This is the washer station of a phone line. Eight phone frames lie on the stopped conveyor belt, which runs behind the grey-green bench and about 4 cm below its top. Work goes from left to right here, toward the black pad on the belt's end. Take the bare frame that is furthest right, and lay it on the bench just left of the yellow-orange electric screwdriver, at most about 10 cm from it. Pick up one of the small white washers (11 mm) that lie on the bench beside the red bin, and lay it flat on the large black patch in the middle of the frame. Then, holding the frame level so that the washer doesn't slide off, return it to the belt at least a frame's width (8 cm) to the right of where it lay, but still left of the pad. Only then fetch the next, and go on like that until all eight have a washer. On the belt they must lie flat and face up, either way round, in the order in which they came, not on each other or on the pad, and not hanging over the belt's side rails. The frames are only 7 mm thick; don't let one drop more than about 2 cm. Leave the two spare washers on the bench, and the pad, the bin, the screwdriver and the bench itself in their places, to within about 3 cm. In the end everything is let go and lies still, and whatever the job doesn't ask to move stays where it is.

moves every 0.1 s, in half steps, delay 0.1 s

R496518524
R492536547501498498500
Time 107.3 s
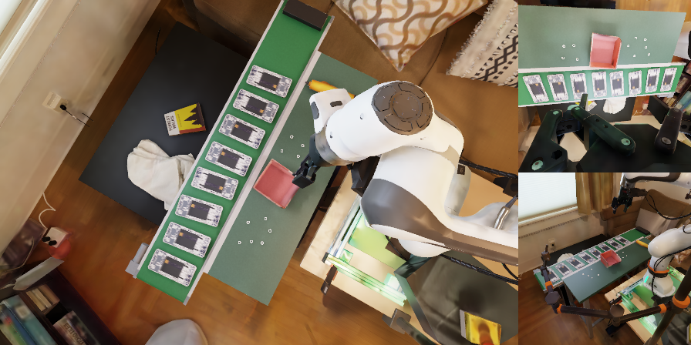C584 R531674274482598495451486414089e652620227

R487552571502496496500
R493544565502496496500
R491548573502496495500
R491548577504496495500
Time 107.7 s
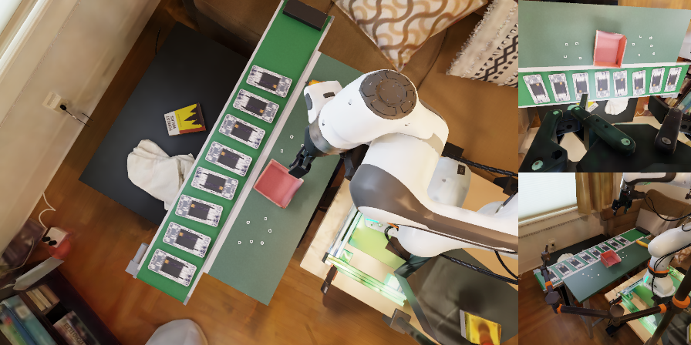C584 R529681280483598494451486414089e649617230

R489554587504494495500
R493542569504496495500
R494546572504496495500
R492548575504494495500
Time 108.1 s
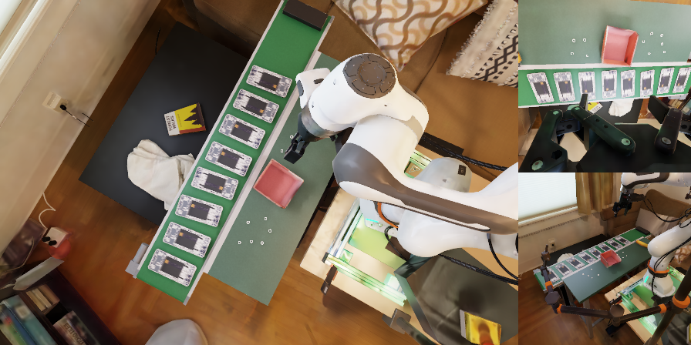C584 R528688289485599494452487413089e642614233

R490554585504494495500
R495542570504496495500
R493546574504496495500
R491548577505494494500
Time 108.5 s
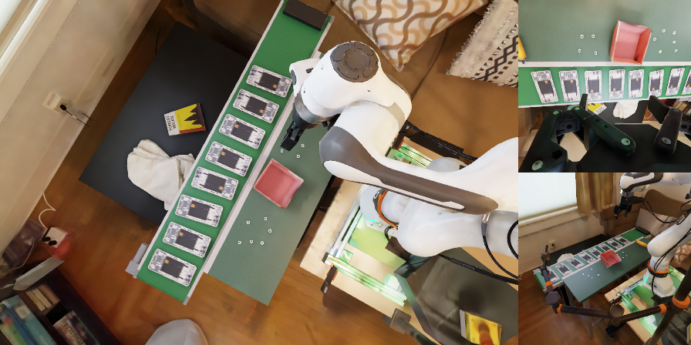C584 R526695298486599494453488412089e636611237

R490552585505494494500
R492540571504494495500
R488542576504494495500
R486544579504494495500
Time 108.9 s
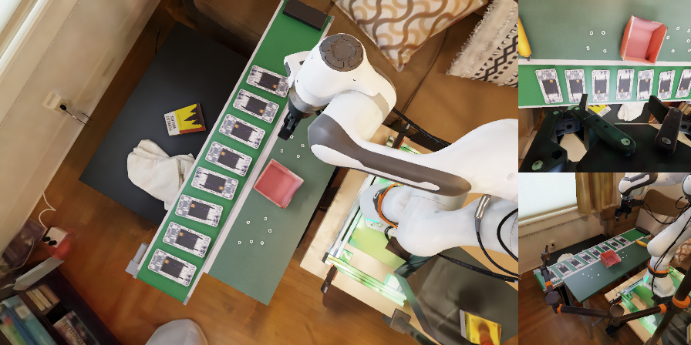C584 R526702305488599495454490412089e630609241

R486550588505494494500
R490540575504496495500
R489544576505496494500
R488548580505494494500
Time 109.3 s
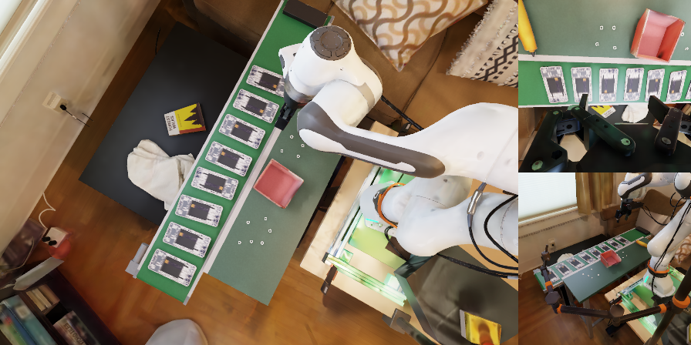C584 R524710315489599496455491411089e621607246

R486554588505494494500
R488542574502494495500
R488546576502494495500
R487550577502494495500
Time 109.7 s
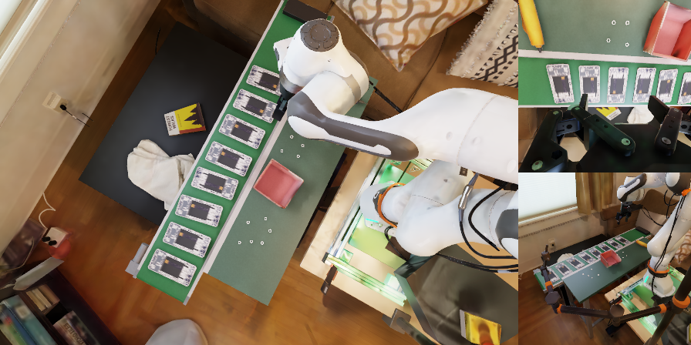C584 R523718323492600496456493410089e612607252

R483558585503494497500
R486544569
R484550570501496498500
R481552571501496498500
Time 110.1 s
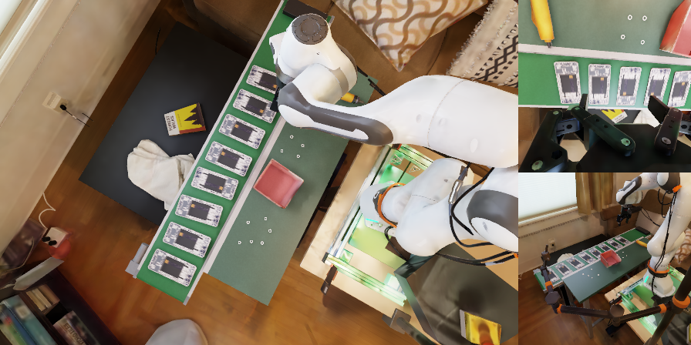C584 R522726332494600498458496409089e604608258

R480560579
R482548564
R483554567501498498500
R482558569501496498500
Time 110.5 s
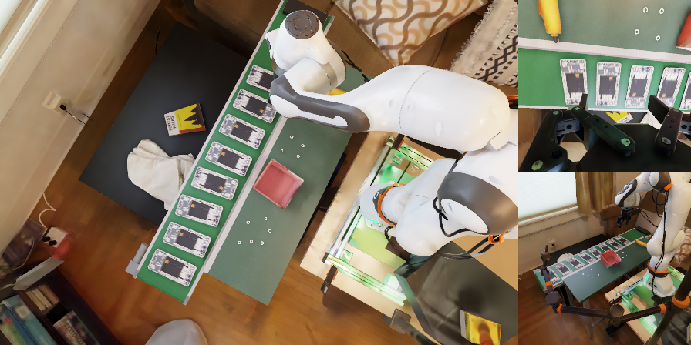C584 R521734339495600498459497409089e595610264

R479564576
R482550564
R483556567501496498500
R483560567
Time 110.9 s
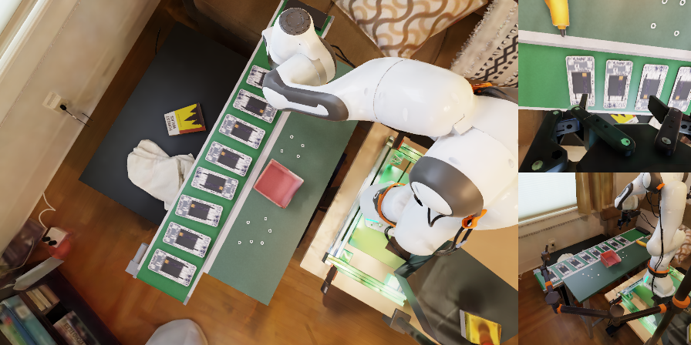C584 R520743347497600499460498409089e587614269

R480568572501496498500
R482554560
R482562560
R480568559500496500500
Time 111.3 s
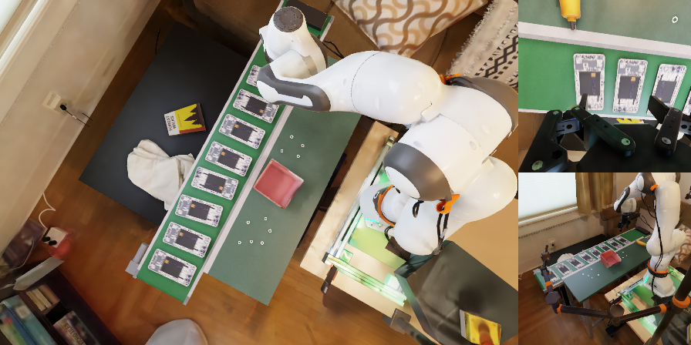C584 R519751354499600499460499408089e579619275

R478576563
R479560552
R478566549
R478572547501496503500
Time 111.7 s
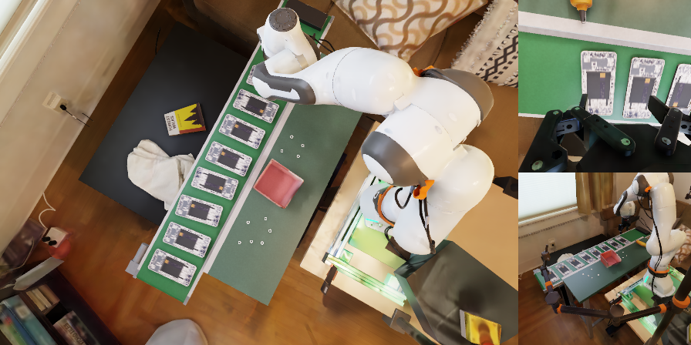C584 R519760359501600499461500408089e574625281

R478580549
R479566541
R481566533
R481560527
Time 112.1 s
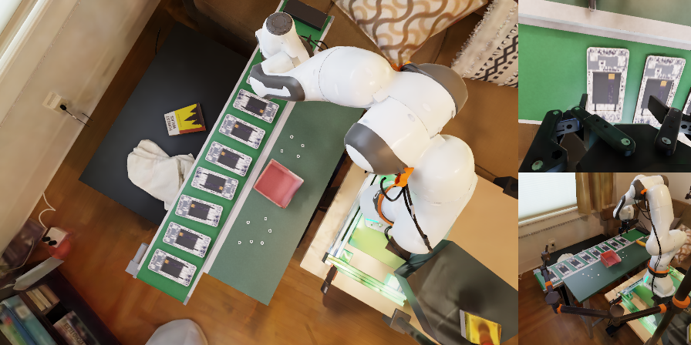C584 R518772364502600500462501407089e568632287

R481554522
R484548521
R485542519
R485534519
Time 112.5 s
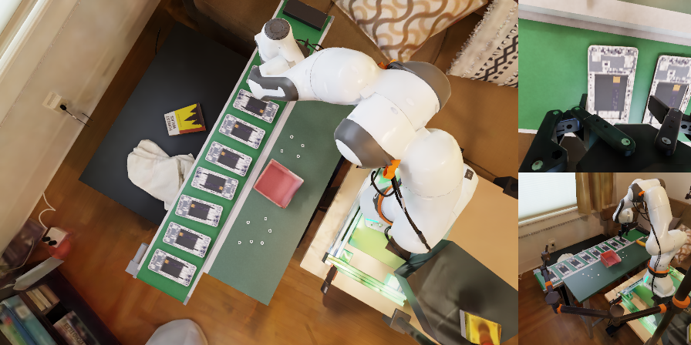C584 R517780365502600500462501407089e565637290

R485526518
R484518517
R484516515
R485516513
